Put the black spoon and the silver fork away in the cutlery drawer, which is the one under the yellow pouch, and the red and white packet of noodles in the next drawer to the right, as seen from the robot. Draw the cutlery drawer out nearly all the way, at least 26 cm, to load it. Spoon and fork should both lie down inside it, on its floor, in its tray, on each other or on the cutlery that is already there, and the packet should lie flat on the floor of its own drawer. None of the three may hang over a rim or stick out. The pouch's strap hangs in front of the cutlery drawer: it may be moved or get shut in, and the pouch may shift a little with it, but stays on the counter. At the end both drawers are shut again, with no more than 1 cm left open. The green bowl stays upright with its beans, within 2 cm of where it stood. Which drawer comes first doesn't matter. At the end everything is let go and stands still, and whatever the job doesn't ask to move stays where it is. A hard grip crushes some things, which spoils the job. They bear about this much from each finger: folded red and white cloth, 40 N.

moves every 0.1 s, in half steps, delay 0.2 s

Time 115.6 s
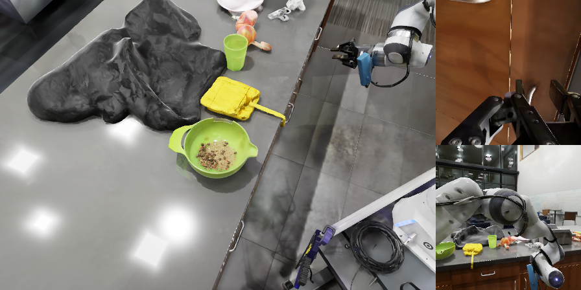C559 R625711493432545558457412518032e659590383

hold
hold
hold
hold
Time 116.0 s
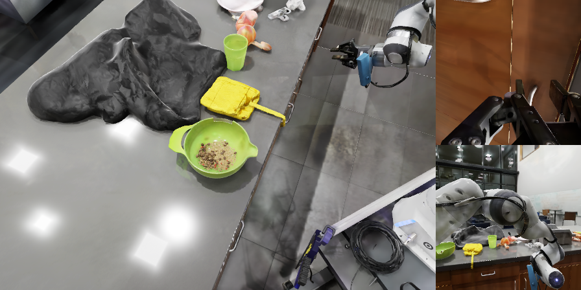C559 R625711493432545558457412518032e659590383

hold
hold
hold
hold
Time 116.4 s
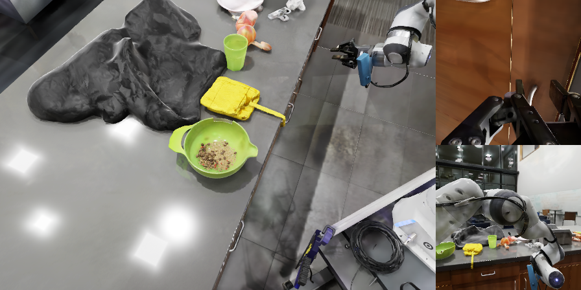C559 R625711493432545558457412518032e659590383

hold
hold
hold
hold
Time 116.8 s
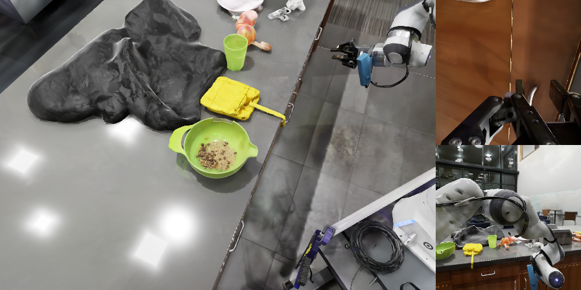C559 R626711493432545558457412518032e659590383

hold
hold
hold
hold
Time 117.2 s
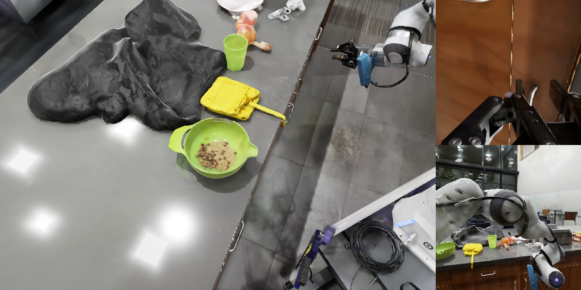C559 R626711493432545558457412519032e659590383

done
